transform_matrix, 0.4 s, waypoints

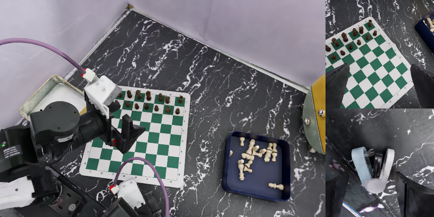R 80 24 26, 17 28 -95, 87 -49 1, 71. L 270 180 242, 88 -25 -40, -19 -96 18, 93. Camera 143 -8 768, 33 22 -92, 54 -84 -1
right matrix: 0.461 0.872 0.167 0.080 0.826 -0.490 0.279 0.024 0.325 0.010 -0.946 0.026; gripper: 0.071
left matrix: 0.427 -0.195 0.883 0.270 0.078 -0.965 -0.251 0.180 0.901 0.176 -0.397 0.242; gripper: 0.093

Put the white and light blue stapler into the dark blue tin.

right matrix: 0.462 0.871 0.167 0.080 0.825 -0.491 0.278 0.023 0.325 0.010 -0.946 0.025; gripper: 0.066
